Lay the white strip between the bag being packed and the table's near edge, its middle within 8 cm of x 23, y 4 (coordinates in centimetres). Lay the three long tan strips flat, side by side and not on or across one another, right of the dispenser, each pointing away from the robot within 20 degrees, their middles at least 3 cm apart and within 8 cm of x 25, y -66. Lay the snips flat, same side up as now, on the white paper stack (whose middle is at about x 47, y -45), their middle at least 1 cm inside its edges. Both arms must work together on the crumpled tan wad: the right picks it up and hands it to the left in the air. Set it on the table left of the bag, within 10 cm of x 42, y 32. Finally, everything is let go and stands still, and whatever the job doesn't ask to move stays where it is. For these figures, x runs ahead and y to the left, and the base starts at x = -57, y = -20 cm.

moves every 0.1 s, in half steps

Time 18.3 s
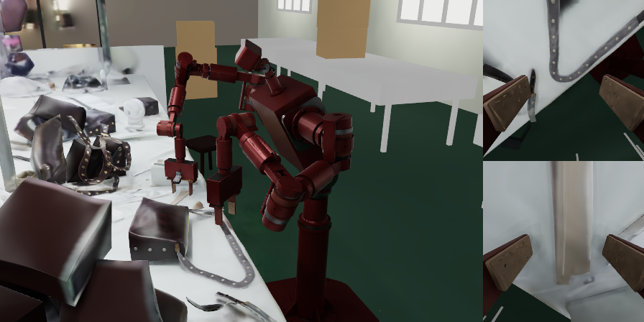C520 R435713717500600500407501536074e435587765 L487666565500600500546500589074e528621515 E478560

hold
hold
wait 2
R500502500500500502489
R500504500500500502489
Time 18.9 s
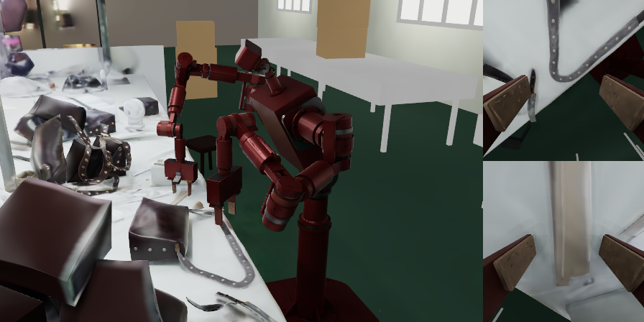C520 R434713717500600499407500537066e435587765 L487666565500600500546500589074e528621515 E478560

R500504498
hold
R500502500
R500504500
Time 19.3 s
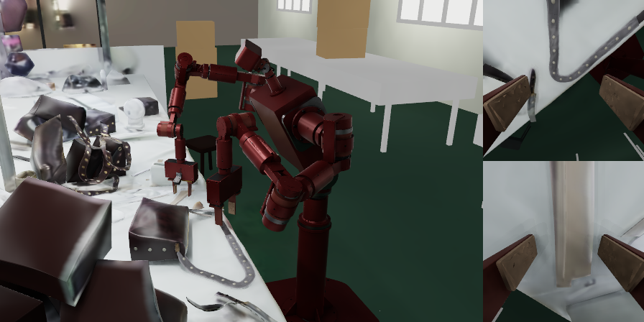C520 R435713717500600500407500537064e435587764 L487666565500600500546500589074e528621515 E478560

R500506500
hold
R500502502
R500504500
